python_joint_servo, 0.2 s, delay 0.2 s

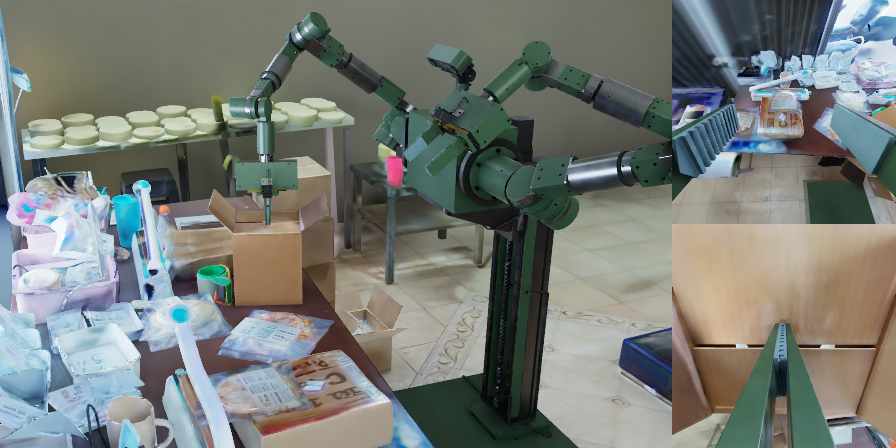R joints 36 90 -42 -76 141 63 -23, 474 -118 208, 3 9 -100, 96 -28 0, 0. L joints -126 27 69 -136 -110 74 -53, 342 478 505, 79 0 -62, 2 -100 2, 86. Camera 946 1676 868, -32 -88 -34, -94 34 0
right.servo_j([0.629, 1.565, -0.725, -1.327, 2.461, 1.095, -0.400])
right.gripper.move(0.000)
left.servo_j([-2.192, 0.464, 1.196, -2.365, -1.926, 1.300, -0.925])
left.gripper.move(0.086)

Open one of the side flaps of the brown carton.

right.servo_j([0.639, 1.619, -0.730, -1.250, 2.481, 1.217, -0.401])
